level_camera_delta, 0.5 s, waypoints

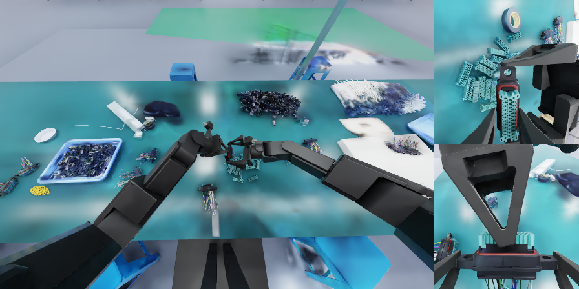R 59 487 239, -95 30 12, 12 -1 99, 93. L 32 469 240, 71 69 12, 70 -71 -8, 23. Base. Camera 628, 0 87 50, 100 0 0

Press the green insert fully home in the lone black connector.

R502502501500501499458 L498493504502499500502 B500500500
